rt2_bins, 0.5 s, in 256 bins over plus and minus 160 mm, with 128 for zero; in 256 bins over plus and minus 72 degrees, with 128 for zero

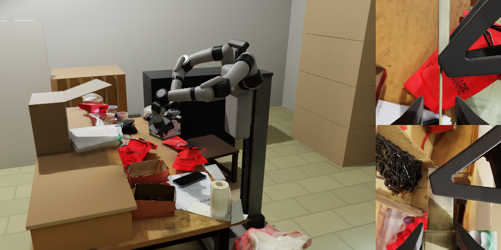R 458 34 206, 54 73 -41, 44 17 88, 24. L 454 77 205, -33 -39 -86, -82 -32 47, 25. Camera 880 1717 880, -30 -89 -34, -95 32 0

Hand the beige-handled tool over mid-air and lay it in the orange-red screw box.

0 128 128 128 128 128 128 255 124 127 121 128 129 128 255
